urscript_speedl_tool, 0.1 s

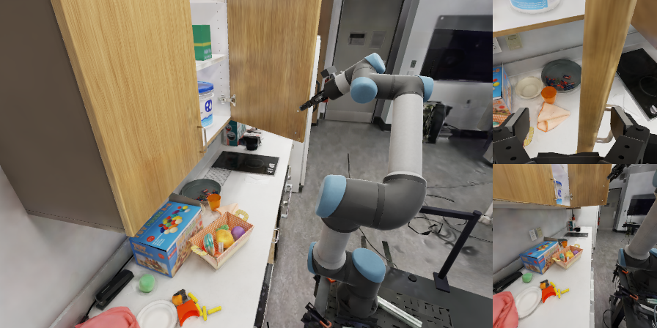R 248 302 1023, -65 62 44, 56 0 83, 70. Camera 1168, 0 49 87, 100 0 0

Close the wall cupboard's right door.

speedl(in_tool([0.012, -0.046, 0.015, 0.06, -0.03, -0.03]), a=5)
rq_move(44)
